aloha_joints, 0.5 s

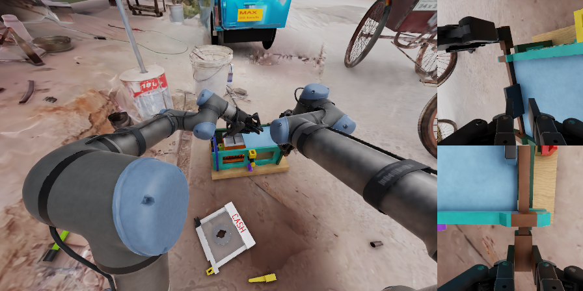R joints -73 -101 -99 -69 90 6, 565 -271 185, 1 0 -100, 18 -98 0, 19. L joints -99 -118 -86 -50 38 165, 639 -144 249, 4 -81 -59, 6 59 -80, 17. Camera 94 4 750, 66 6 -75, 6 -100 -3
[-1.727, -2.066, -1.502, -0.867, 0.660, 2.872, 0.20, -1.273, -1.760, -1.726, -1.211, 1.578, 0.104, 0.21]

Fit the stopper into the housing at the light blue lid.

[-1.727, -2.066, -1.502, -0.867, 0.660, 2.872, 0.20, -1.274, -1.779, -1.702, -1.215, 1.578, 0.102, 0.00]
